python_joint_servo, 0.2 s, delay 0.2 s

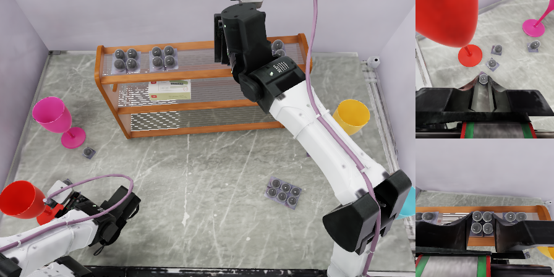R joints 34 113 117 -28 27 12, 504 -55 327, 93 8 -35, 8 -100 -1, 50. L joints -30 76 19 -38 -64 -93, 180 353 31, 43 78 -46, 87 -48 -1, 23. Camera -4 -7 852, 44 1 -90, 2 -100 -1
right.servo_j([0.589, 1.970, 2.042, -0.481, 0.464, 0.207])
right.gripper.move(0.050)
left.servo_j([-0.531, 1.323, 0.339, -0.656, -1.110, -1.628])
left.gripper.move(0.023)

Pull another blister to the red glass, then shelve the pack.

right.servo_j([0.582, 1.956, 2.011, -0.472, 0.445, 0.186])
right.gripper.move(0.044)
left.servo_j([-0.531, 1.323, 0.339, -0.656, -1.108, -1.629])
left.gripper.move(0.018)
